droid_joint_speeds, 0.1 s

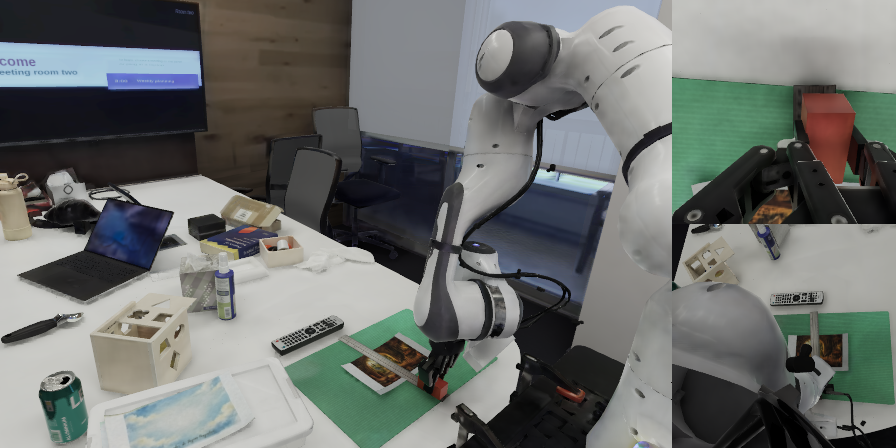R joints -24 50 11 -146 13 204 -35, 384 -89 28, 14 0 -99, -6 100 -1, 30. Camera -35 570 662, 71 -62 -34, -65 -76 2

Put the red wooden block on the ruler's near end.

[-0.02, 0.01, 0.02, 0.00, 0.05, 0.00, -0.05, 1.00]
